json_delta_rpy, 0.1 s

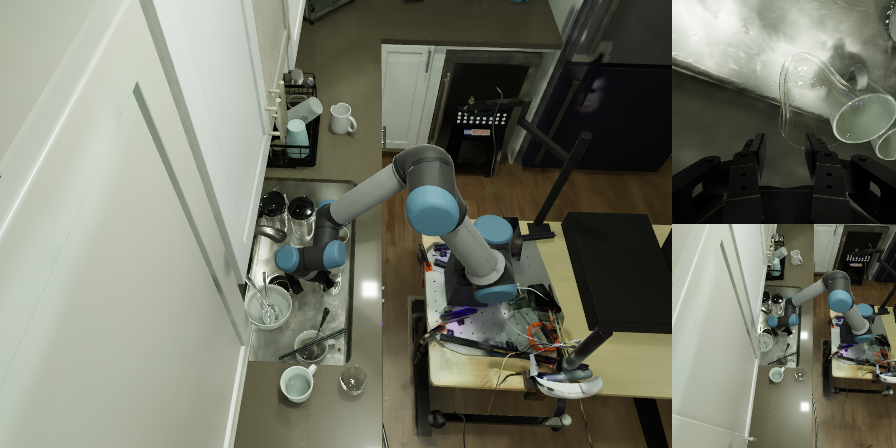R 490 50 -22, -39 -29 -87, 47 -88 8, 32. Camera 425 849 1425, 3 -58 -82, -100 -5 0

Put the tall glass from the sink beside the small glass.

{"arm": {"position": {"x": 0.2, "y": 0.7, "z": 1.0}}}
